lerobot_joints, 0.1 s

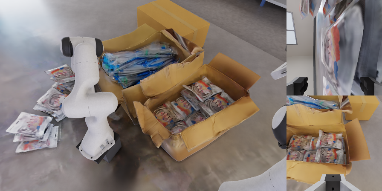R joints 21 5 -21 -106 32 117 -37, 618 -305 614, 17 44 -88, 93 -37 0, 0. L joints 42 58 19 -137 138 113 -67, 58 820 119, -22 91 -34, 9 -33 -94, 75. Camera -297 -109 1257, 52 34 -78, 54 -84 0
{"right_j1.pos": 21.1, "right_j2.pos": 5.2, "right_j3.pos": -21.5, "right_j4.pos": -105.6, "right_j5.pos": 31.8, "right_j6.pos": 117.4, "right_j7.pos": -36.7, "right_grip.pos": 0, "left_j1.pos": 41.6, "left_j2.pos": 57.5, "left_j3.pos": 18.6, "left_j4.pos": -137.0, "left_j5.pos": 138.0, "left_j6.pos": 112.7, "left_j7.pos": -66.8, "left_grip.pos": 97}

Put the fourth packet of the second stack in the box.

{"right_j1.pos": 21.1, "right_j2.pos": 5.2, "right_j3.pos": -21.5, "right_j4.pos": -105.6, "right_j5.pos": 31.8, "right_j6.pos": 117.4, "right_j7.pos": -36.7, "right_grip.pos": 0, "left_j1.pos": 43.1, "left_j2.pos": 58.8, "left_j3.pos": 19.3, "left_j4.pos": -134.4, "left_j5.pos": 139.6, "left_j6.pos": 113.9, "left_j7.pos": -66.3, "left_grip.pos": 100}
